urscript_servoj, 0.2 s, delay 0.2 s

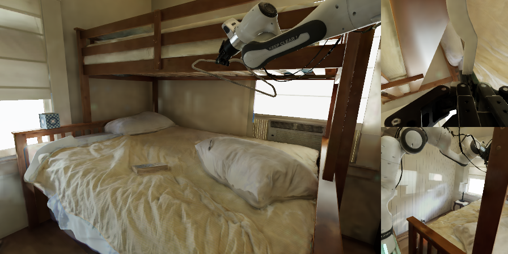R joints -29 14 16 -85 -40 165 -42, 806 -205 725, 86 -35 -37, -28 29 -92, 6. Camera 185 584 594, 70 -69 -20, -70 -72 3
servoj([-0.5088, 0.2507, 0.2849, -1.4892, -0.6931, 2.8777, -0.7329])
rq_move(237)

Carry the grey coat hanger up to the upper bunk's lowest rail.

servoj([-0.4801, 0.2777, 0.2363, -1.4997, -0.8022, 2.9216, -0.6520])
rq_move(254)
